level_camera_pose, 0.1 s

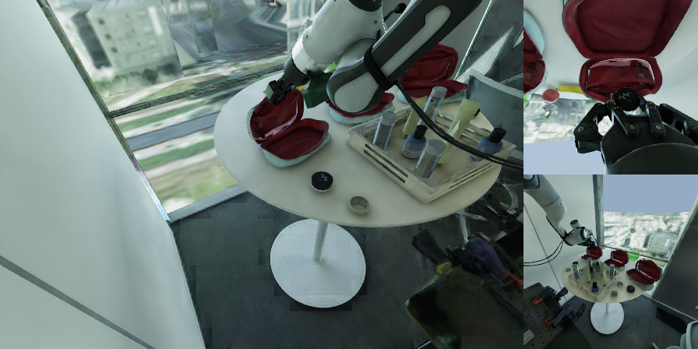R 18 350 684, -42 75 51, -77 0 -63, 55. Camera 500, -5 70 71, 100 8 0
R505588421458575551423500437055

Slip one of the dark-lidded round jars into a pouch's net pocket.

R502592424460577549423500437014
